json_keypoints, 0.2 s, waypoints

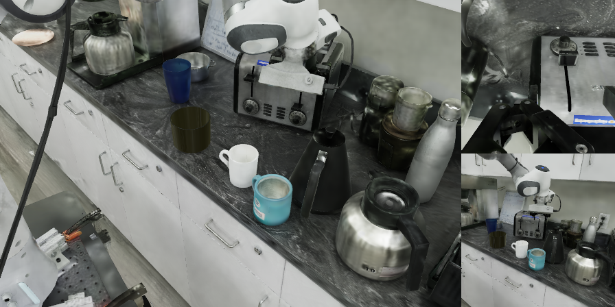R 736 -6 388, 44 28 -86, -55 83 -1, 72. Camera 88 -651 925, 43 63 -65, 83 -56 0
{"arm": {"points": [683.6, -39.8, 490.8, 761.2, -44.3, 388.6, 710.3, 32.0, 387.8]}}

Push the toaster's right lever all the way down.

{"arm": {"points": [659.6, -43.1, 513.1, 738.5, -55.7, 408.5, 680.0, 34.9, 409.1]}}
